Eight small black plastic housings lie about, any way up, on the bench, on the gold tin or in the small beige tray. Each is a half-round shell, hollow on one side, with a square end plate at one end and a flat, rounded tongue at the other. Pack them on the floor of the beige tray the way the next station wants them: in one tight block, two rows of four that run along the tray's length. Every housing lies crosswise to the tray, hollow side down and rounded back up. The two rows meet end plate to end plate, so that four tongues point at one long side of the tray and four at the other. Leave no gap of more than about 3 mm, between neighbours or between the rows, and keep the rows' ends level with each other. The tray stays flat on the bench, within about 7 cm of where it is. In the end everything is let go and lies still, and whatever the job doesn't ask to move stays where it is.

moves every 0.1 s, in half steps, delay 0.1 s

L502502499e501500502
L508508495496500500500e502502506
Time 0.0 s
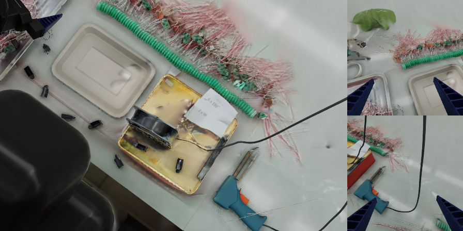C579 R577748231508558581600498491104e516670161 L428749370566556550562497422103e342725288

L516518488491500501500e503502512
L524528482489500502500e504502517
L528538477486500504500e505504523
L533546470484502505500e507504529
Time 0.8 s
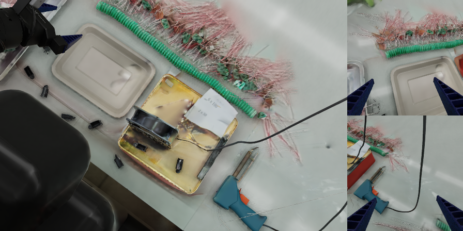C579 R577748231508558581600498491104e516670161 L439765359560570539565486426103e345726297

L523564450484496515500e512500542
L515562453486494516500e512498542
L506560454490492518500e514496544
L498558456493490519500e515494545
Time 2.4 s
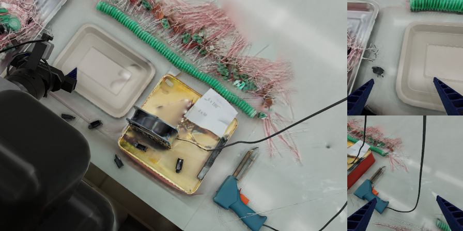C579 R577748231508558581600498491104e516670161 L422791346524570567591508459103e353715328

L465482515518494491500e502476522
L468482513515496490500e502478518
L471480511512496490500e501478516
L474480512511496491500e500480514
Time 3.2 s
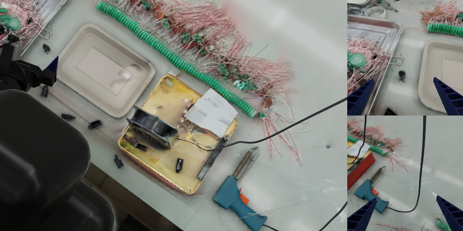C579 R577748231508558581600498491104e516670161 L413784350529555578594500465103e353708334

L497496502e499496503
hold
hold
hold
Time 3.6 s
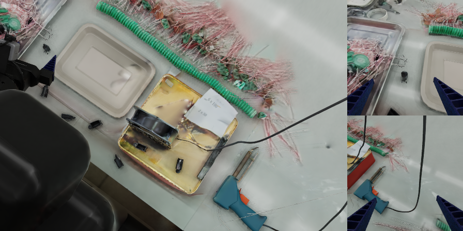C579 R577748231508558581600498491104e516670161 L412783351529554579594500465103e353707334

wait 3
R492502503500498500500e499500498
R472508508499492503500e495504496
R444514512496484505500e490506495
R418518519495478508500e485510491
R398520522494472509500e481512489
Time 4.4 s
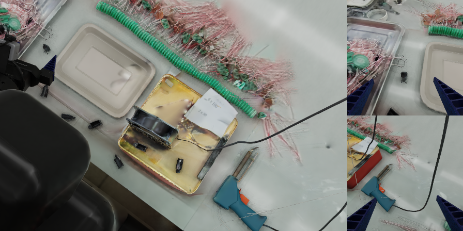C579 R567751233499561579600501501104e514671160 L412783351529554579594500465103e353707334

R383522520491466508500e478516488
R376520518490462506500e475518487
R376520510488462503500e473520487
R382520504487462499500e470522486
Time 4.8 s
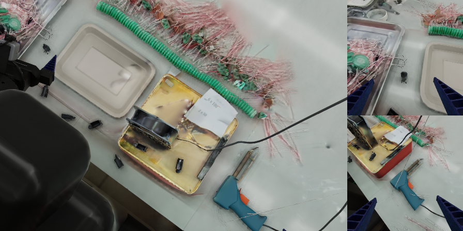C579 R542757235476567570596507526104e509674157 L412783351529554579594500465103e353707334

R392520498485462495500e469522489
R406520494485464491500e472522489
R423516490485468488500e470522491
R440514488486472485500e471522492
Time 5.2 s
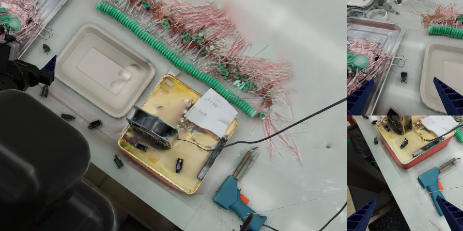C579 R525762233465576556589507546104e504678155 L412783351529554579594500465103e353707334

R457512489486476483500e475520495
R470510493488480481500e479518497
R481506496490486485500e483514496
R489502498494490487500e487510499
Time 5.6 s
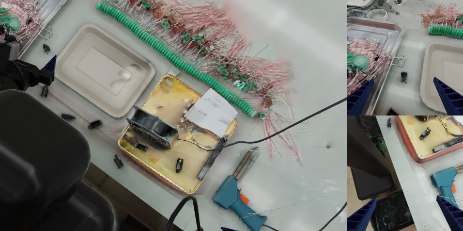C579 R516765230468586541580502559104e498682154 L412783351529554579594500465103e353707334

R494500499497494492500e492506498
Re497504499
hold
hold
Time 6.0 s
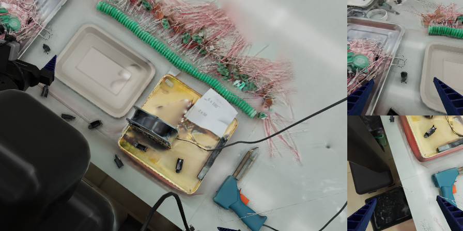C579 R516765230470587539579500562104e497683154 L412783351529554579594500465103e353707334

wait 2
R500502504e506504501
R497504514502498503500e512514504
R489508528506494506500e520526509
R485514543507492507500e527538513
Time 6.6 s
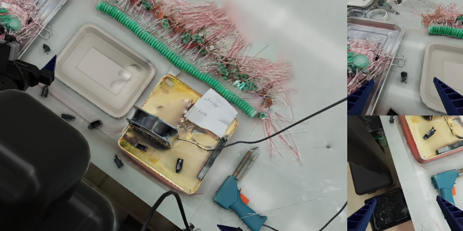C579 R515765233468586540578500563104e499686155 L412783351529554579594500465103e353707334

R480516553509488506500e539548520
R476516563510484508500e546552528
R472518568509482511500e553556535
R470518572508480509500e560558545
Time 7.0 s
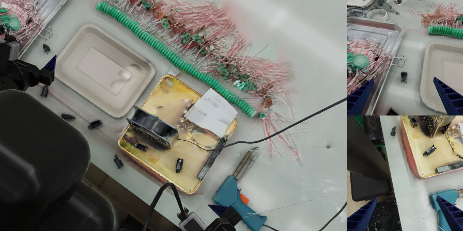C579 R511768243460582542572500569104e506695159 L412783351529554579594500465103e353707334

R468516573506476506500e562554553
R469514570505472504500e566550562
R470514564501470502500e567542568
R473514558499470498500e566532574
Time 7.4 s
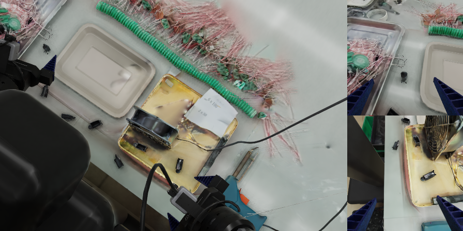C579 R504772259449578536557499582104e520706172 L412783351529554579594500465103e353707334

R478512552498470494500e565520575
R487514544496472490500e560510576
R497514535495472489500e556502576
R504512528493474485500e549496573
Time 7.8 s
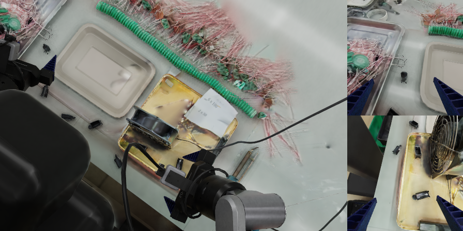C579 R500774269448582524538498592104e532709187 L412783351529554579594500465103e353707334

R512512523492478484500e543490567
R516510521493482485500e538486559
R520508516493486485500e530482550
R521506510493488485500e523484540
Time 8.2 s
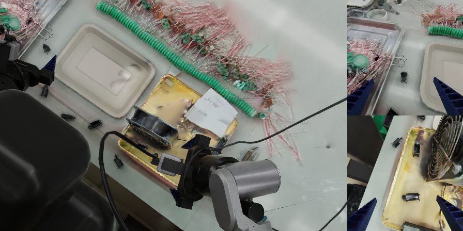C579 R503776273454588513526499597104e540707199 L412783351529554579594500465103e353707334

R518504505495492489500e517486530
R511504502498496494500e510490515
R506504498e503496505
R504502500
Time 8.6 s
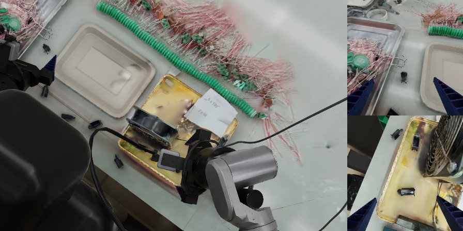C579 R505776274459590510522499598104e543705203 L412783351529554579594500465103e353707334

hold
hold
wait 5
R496512500498500501483
R493522500498500501483
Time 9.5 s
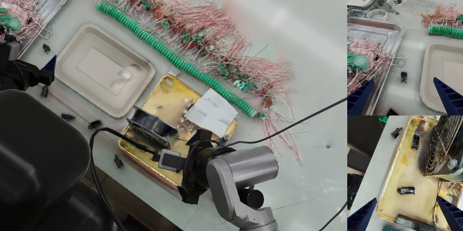C579 R506777274459591509522500598097e543705204 L412783351529554579594500465103e353707334

R493518500500500500490e509484506
R494516499500502500482e513476506
R496518498499502498483
R494518499500502500473
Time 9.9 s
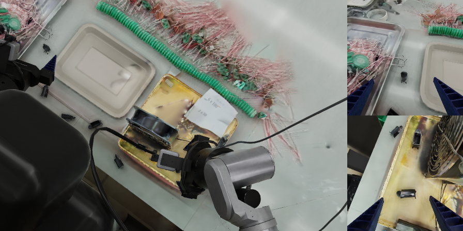C579 R505781274459591510522500597076e544703204 L412783351529554579594500465103e353707334

R494514502501502502482
R496512500500500500490e506490506
R496512500e508486509
R499506498500500500493
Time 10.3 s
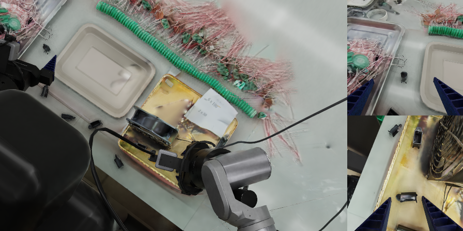C579 R504783274459591510523499597054e544703205 L412783351529554579594500465103e353707334

R499504498498500501493
R500502500498500501480
R497502499500500500483
R497500499500500500491
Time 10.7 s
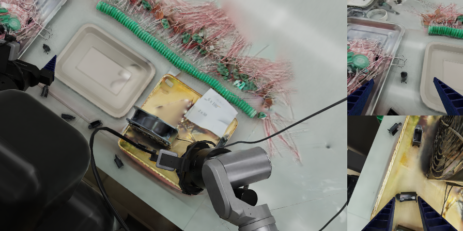C579 R504784274459591510523500597036e545702206 L412783351529554579594500465103e353707334

R497500499500500500495e507488503
R497494499500500500495e508482505
R500488500500500500495
R498478501500500500505
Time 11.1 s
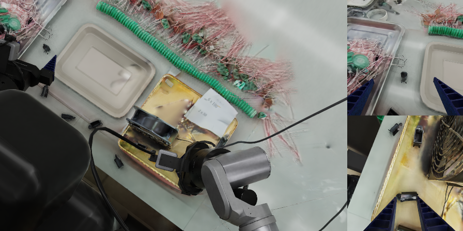C579 R504783274459591509523500597036e545700206 L412783351529554579594500465103e353707334

R501472502
R501468502
R501468502
R499476503
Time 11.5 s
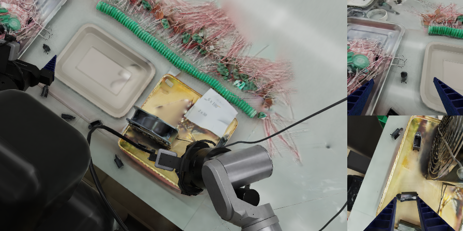C579 R504777274459591509523501597036e546697206 L412783351529554579594500465103e353707334

R500490504
R501496502e504486502
Re504486502
hold
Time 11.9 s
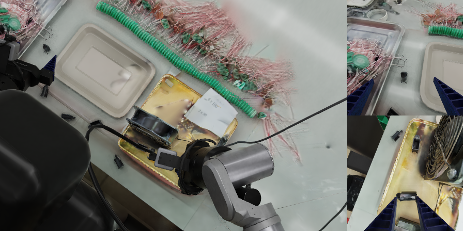C579 R504776274459591509523500597033e547696206 L412783351529554579594500465103e353707334

R498500501501500502514
hold
R502500499500502500494
R502500499500500500487
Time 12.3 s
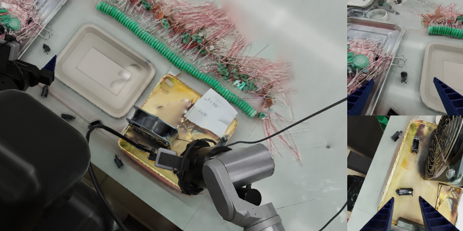C579 R504776274459591510523500597039e547695206 L412783351529554579594500465103e353707334

R500500500500500500492
hold
hold
hold
R500498500500500500521
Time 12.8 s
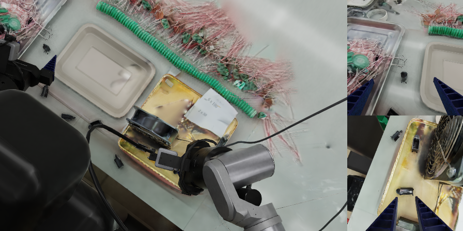C579 R504776274459591510523500597032e547695206 L412783351529554579594500465103e353707334

R500494500500500500521
R500492500500500500513
R500490500
R497506499500500496500
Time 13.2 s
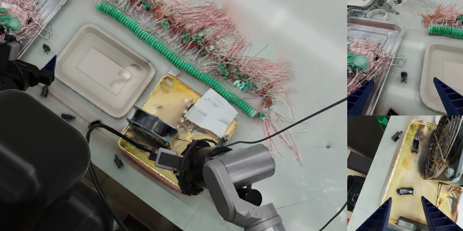C579 R504775274459591510523500597053e547695206 L412783351529554579594500465103e353707334

R496522498499502491500
R491524496497502492500
R491524494496502490500e502508518
R492524495495502489500e502506522
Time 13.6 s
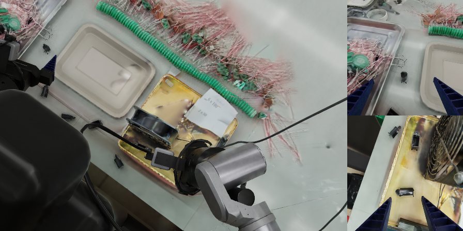C579 R504779274464593510526500597053e547696207 L412783351529554579594500465103e353707334

R492516498497500492500
R494512499
R496514498500500496500
R497514499
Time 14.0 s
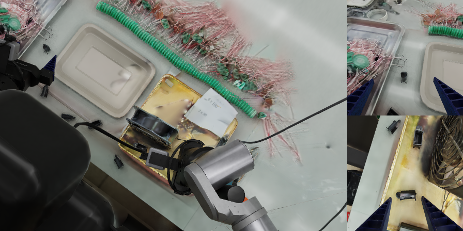C579 R503782274470595509526499596053e547698210 L412783351529554579594500465103e353707334

R493510497
R498506497498500501494e504494507
R500506496498500501494e504490507
R504502500499500498480
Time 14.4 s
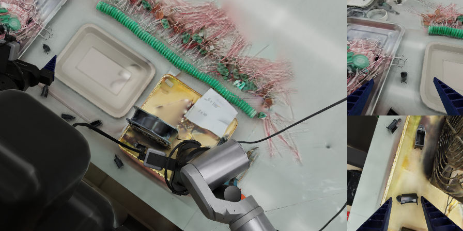C579 R502784274470595508526500597048e547698211 L412783351529554579594500465103e353707334

R503502501499500498483
R503500501500500500491
R500500500500500500495
R500494500500500500495
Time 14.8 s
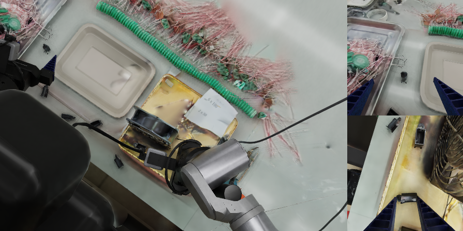C579 R502784274470595508526500597036e548697211 L412783351529554579594500465103e353707334

R500490500500500500495
R501478497500500500505
R501472494
R502470492
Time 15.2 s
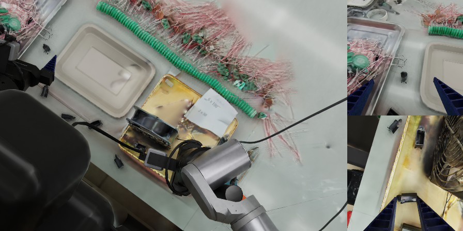C579 R502781273470595508527500596036e548695211 L412783351529554579594500465103e353707334

R502470492e508466495
R501474494e506468498
R499488498
R497496499
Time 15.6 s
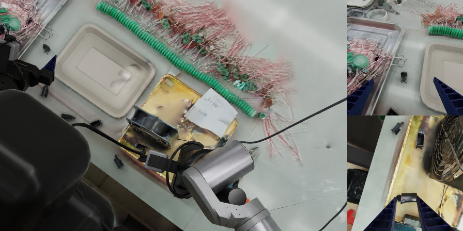C579 R503776272470595508526500596036e549691210 L412783351529554579594500465103e353707334

hold
hold
R503492512502502499500e501500502
R519474545508506497500e500506507
R536450586517510496500e500510514
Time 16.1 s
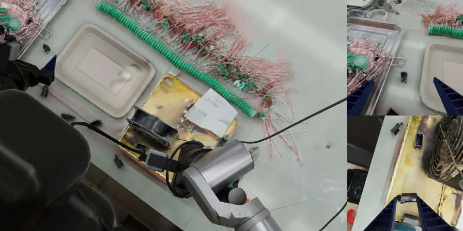C579 R504774275471595510528498596036e549691211 L412783351529554579594500465103e353707334

R552426611524516497500e500514519
R556406618527518497500e498516520
R557394611527520502500e498518520
R552396593525520505500e497516518
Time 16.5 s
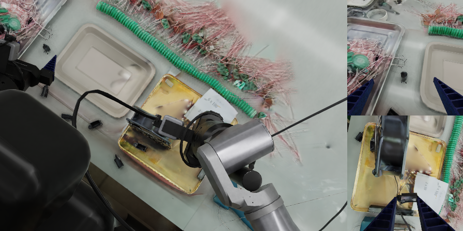C579 R513759295474593527538484591036e549693214 L412783351529554579594500465103e353707334

R543412567520518506500e497512514
R525444536512510504500e498508508
R510478512506504501500e499504503
R501496502
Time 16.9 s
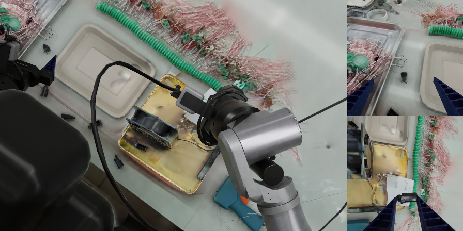C579 R521744306475588541547474584036e549695217 L412783351529554579594500465103e353707334

hold
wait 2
R493506507499502503500e499506510
R473518524496506509500e496518531
R444536545492508517500e490530559
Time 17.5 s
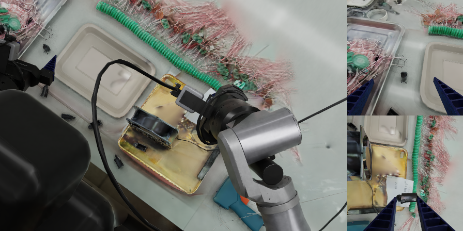C579 R518746308474587541550476583036e548698221 L412783351529554579594500465103e353707334

R414552562488510522500e481538586
R385564569483510522500e471540606
R362572567480508517500e457536622
R350578558478504510500e444526631
